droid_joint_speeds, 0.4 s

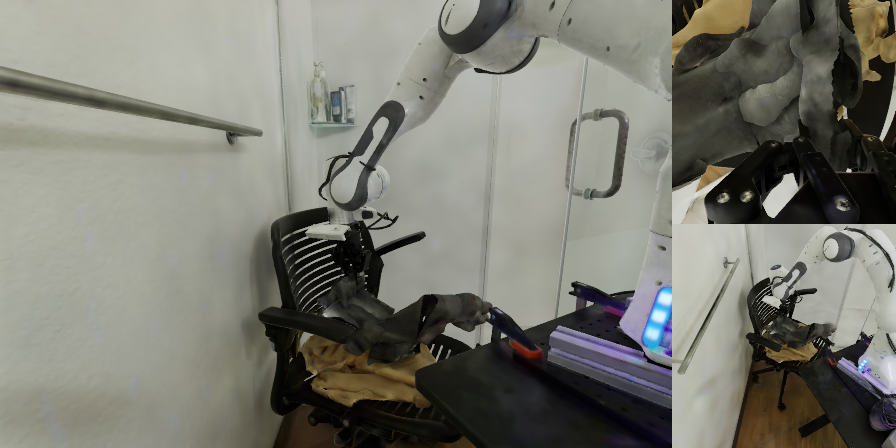R joints 7 53 10 -94 -21 141 97, 620 175 45, -6 -9 -99, 92 37 -9, 35. Camera -156 574 396, 89 -40 -21, -42 -91 -4

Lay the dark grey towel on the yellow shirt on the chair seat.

[0.14, 0.28, -0.13, 0.13, -0.06, 0.13, 0.10, 1.00]
